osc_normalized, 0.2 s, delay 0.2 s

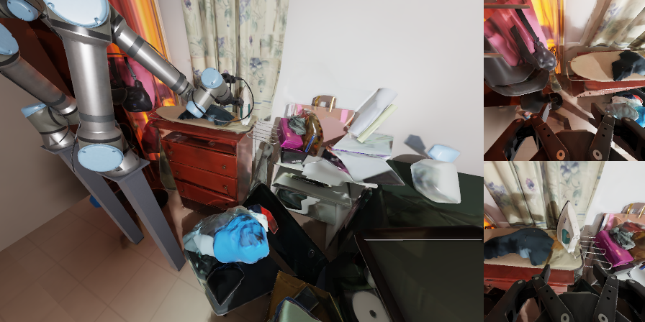R 507 -608 193, 80 12 -59, 14 -99 0, 88. L 374 324 411, 45 -3 -89, 0 -100 4, 87. Camera -313 -1048 492, 72 34 -60, 42 -91 -1

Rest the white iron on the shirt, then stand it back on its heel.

[0.275, -0.054, -0.094, 0.050, -0.168, 0.125, -1.00, 0.000, 0.000, 0.000, 0.000, 0.000, 0.000, -0.99]
